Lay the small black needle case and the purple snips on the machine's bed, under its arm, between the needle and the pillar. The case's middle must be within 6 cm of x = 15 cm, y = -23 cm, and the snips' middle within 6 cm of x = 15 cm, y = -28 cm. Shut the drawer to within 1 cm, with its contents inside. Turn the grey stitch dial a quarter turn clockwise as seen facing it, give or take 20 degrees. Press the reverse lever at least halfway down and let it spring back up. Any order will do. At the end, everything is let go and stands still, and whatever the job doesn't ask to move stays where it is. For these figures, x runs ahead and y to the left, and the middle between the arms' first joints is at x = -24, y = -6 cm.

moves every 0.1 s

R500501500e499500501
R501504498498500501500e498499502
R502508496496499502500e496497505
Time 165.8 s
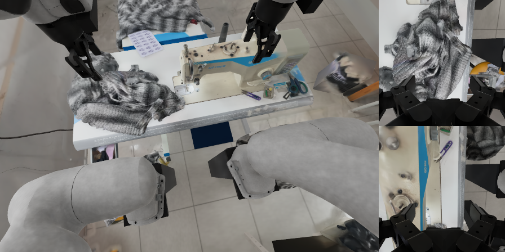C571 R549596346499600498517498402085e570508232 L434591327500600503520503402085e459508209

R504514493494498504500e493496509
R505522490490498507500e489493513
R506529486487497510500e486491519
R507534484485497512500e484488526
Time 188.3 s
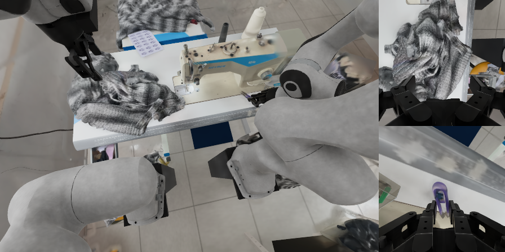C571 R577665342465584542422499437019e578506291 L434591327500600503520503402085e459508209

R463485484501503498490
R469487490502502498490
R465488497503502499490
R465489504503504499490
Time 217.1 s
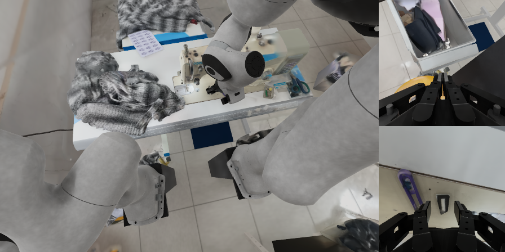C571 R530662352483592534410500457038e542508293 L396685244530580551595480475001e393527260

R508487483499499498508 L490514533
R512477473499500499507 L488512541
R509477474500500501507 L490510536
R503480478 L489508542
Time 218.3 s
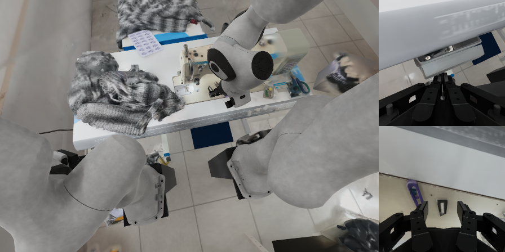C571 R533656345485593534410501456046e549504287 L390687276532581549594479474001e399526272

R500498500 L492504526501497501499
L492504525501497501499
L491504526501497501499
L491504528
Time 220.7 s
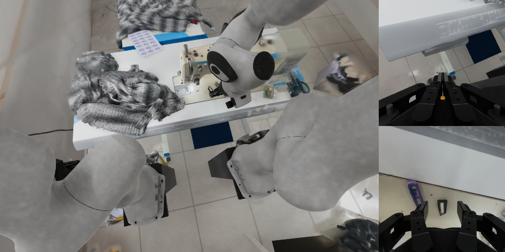C571 R534656345484593534410501456046e549504286 L386675268529582549595481476001e407516263

L503490502
L504493503
L504495504
L505497505
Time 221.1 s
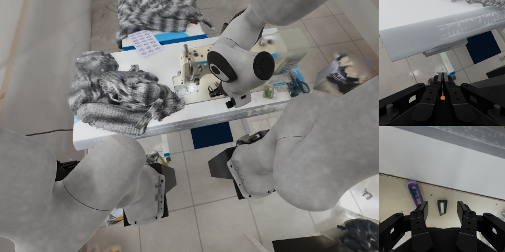C571 R534656345484593534410501456046e549504286 L385673267528582550595481476001e409514262

L506499505
L506500504
L505500504
L504500503
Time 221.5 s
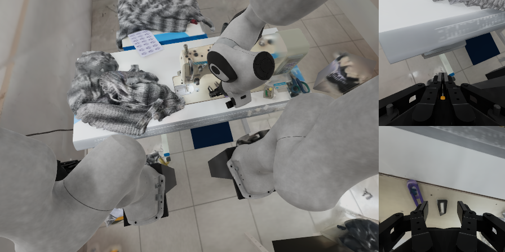C571 R534656345484593534410501456046e549504286 L386673268529581551595480476001e409514262

L502501502
hold
hold
hold
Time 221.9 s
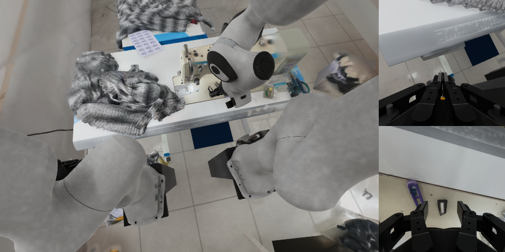C571 R533656345484593534410501456046e549504286 L387673269530581551595480476001e409514262

L500502499
L500502499
L500502499
hold
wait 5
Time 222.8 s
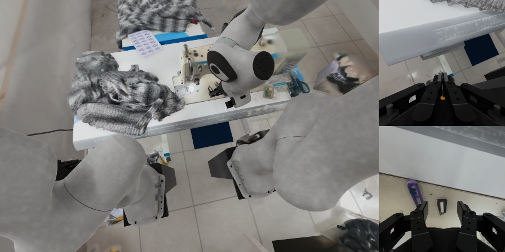C571 R533656345484593534410501457046e549504286 L387673268530581551595480476001e409514262

hold
hold
hold
hold
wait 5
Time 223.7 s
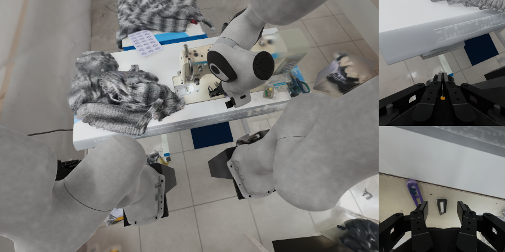C571 R533656345484593534410501457046e549504286 L387673268530581551595480476001e409515262

hold
hold
hold
hold
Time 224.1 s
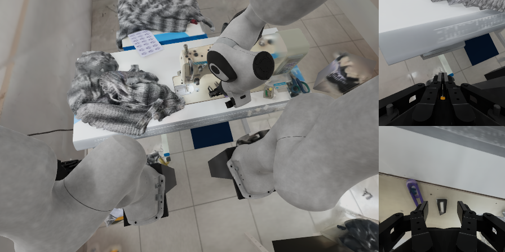C571 R533656345484593534410501457046e549504286 L387673268530581551595480476001e409515262

hold
hold
hold
hold
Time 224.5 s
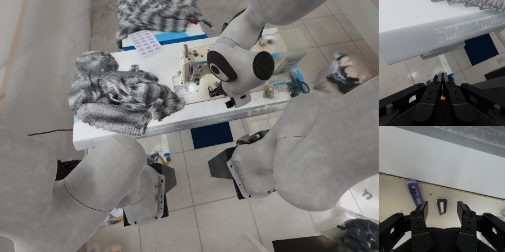C571 R533656345484593534410501456046e549504286 L387673268530581551595480476001e409515262

done
